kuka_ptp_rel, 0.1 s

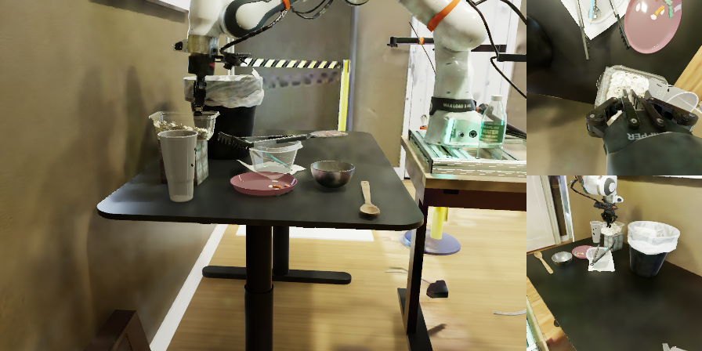R joints 7 50 18 -72 -14 126 5, 736 258 194, 9 8 -99, -33 94 4, 13. Camera 328 1552 388, 16 -95 -27, -99 -17 0

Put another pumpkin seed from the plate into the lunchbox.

PTP_REL {A1 0.17, A2 0.28, A3 -0.26, A4 0.11, A5 0.05, A6 0.24, A7 1.10}
GRIP(0.1)
